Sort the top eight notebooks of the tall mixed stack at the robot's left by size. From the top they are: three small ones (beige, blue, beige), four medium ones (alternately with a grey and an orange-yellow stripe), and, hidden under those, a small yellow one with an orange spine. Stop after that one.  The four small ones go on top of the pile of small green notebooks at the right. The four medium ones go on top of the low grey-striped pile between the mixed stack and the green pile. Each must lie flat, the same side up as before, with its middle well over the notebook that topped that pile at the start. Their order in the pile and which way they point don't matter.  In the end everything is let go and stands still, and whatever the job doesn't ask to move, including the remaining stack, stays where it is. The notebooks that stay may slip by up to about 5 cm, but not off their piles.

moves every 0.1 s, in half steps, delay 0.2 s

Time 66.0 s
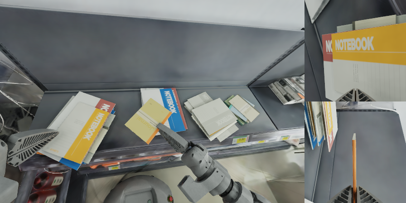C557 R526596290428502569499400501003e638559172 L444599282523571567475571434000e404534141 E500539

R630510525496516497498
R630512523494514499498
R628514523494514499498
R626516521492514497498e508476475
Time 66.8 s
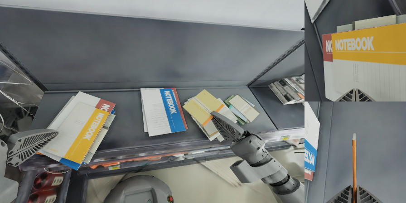C557 R578594305444504583498400503003e648542168 L444599282523571567475571434000e404534141 E500539

R629516529492512499498e498506500
R631516532492512499498e494514509
R632512536494512499498
R632508538494512499498
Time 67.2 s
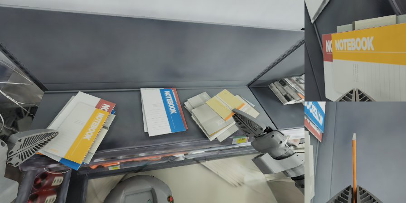C557 R601596310451508587497400507003e648540168 L444599282523571567475571434000e404534141 E500539

R629506539494512497498
R619510538494510497498e491528545
R611512538494508497498e483538554
R583526536492506497498
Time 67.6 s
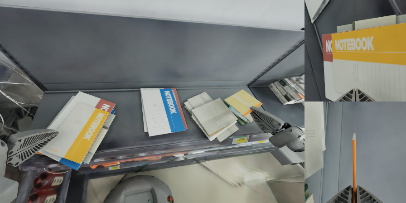C557 R631600318459514590495401513003e648542175 L444599282523571567475571434000e404534141 E500539

R559534534492504497498
R538534530492502497498
R528530529492502497498
R515526519
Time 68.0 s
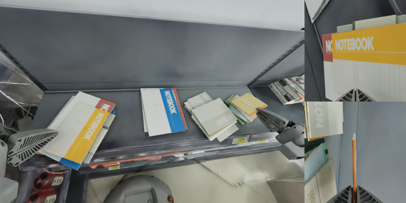C557 R646609322463522590492403521003e644549185 L444599282523571567475571434000e404534141 E500539

R508518513e477526539
R500512510
R497514506
R496510501500500502526
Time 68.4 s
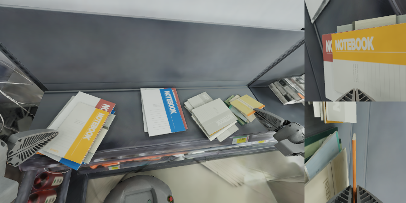C557 R650615325464526590490403524003e641554193 L444599282523571567475571434000e404534141 E500539

R495502503498500502526
R496500501498500502518
hold
hold
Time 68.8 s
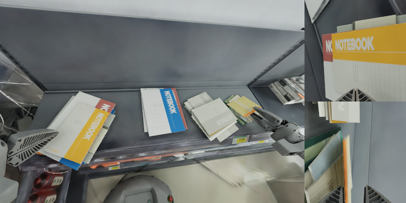C557 R650617326464526590490403524026e639555195 L444599282523571567475571434000e404534141 E500539

Re495504507
Re495504507
R497512493
R499508496
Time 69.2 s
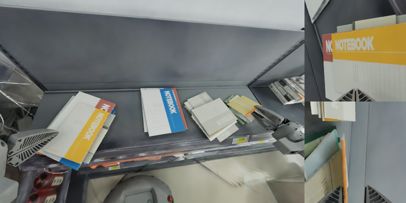C557 R650615326464525590491403523027e639555195 L444599282523571567475571434000e404534141 E500539

hold
hold
hold
hold
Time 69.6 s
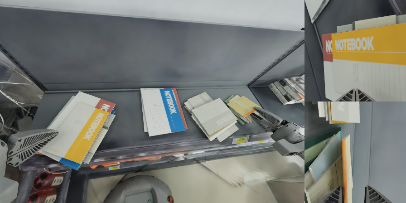C557 R650617325464526590491403524027e639556195 L444599282523571567475571434000e404534141 E500539

R507498485 L488488496502500500514
R513498470 L479476494504500499508
R519500457 L476474488502502498513
R522498451 L472472487502502498507
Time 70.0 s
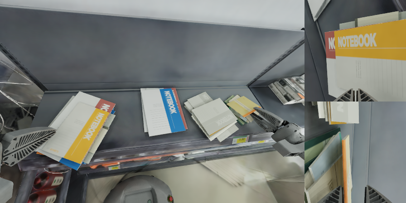C557 R650616324464526589491403524027e639555194 L442596282522570568475572435005e404534140 E500539

R524476443492500497500 L470470487505500497514
R526456439487500494500 L470470487505500497510
R520454424475498490508 L476478488502500498511
R520454412467498489508 L480482489502500498507
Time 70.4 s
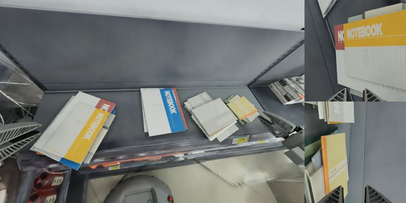C557 R655610316465526590491403524027e644549185 L436589281523567571475574438021e406534135 E500539

R517452412465498488508e525414409 L489492492
R519452406465498490505e514432413 L497502495
R518462418471498493505e509450433 L501504496
R512484437480500497500 L501504496
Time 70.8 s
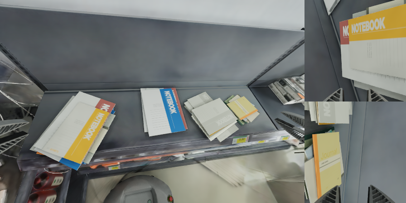C557 R659596307466540585485408537036e651533172 L433585280524565572476576439029e407534133 E500539

R505496470492500499500 L501504496
R500500490
hold
hold
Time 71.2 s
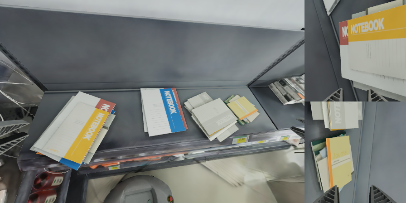C557 R661592298467549580482413546039e652527164 L433585279524565572476576439029e407534133 E500539

hold
hold
hold
hold
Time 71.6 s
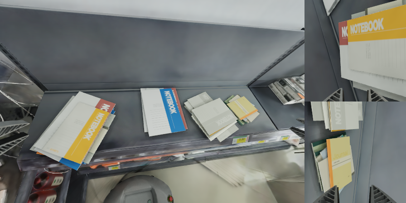C557 R661592298467550580482413546039e652527164 L433585279524565572476576439029e407534132 E500539

hold
hold
hold
hold
